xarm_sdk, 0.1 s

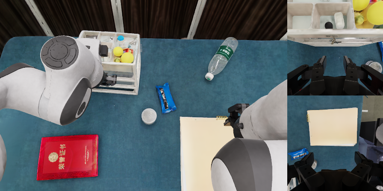R 329 -243 321, -1 1 -100, -100 1 1, 85. L 550 116 198, 25 -3 -97, -9 -100 1, 36. Camera 246 -31 858, 36 0 -93, -1 -100 -1
right.set_servo_cartesian([328.9, -242.6, 320.9, 179.3, 0.3, -90.3])
right.set_gripper_position(850)
left.set_servo_cartesian([549.7, 115.7, 198.3, 179.7, -14.8, -4.9])
left.set_gripper_position(360)

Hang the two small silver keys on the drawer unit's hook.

left.set_servo_cartesian([539.5, 116.6, 200.6, 179.6, -14.8, -4.8])
left.set_gripper_position(499)
